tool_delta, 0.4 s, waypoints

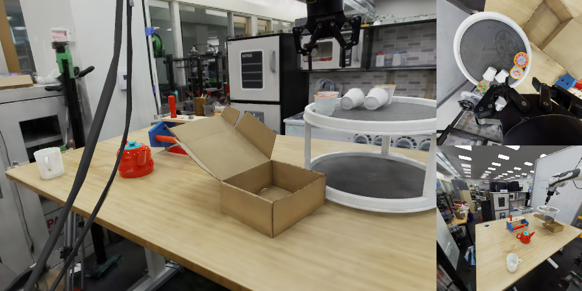R 247 46 685, 9 99 9, -97 7 24, 67. Camera 326, -2 30 95, 100 8 0

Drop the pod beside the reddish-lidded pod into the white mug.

R501498566499505540499
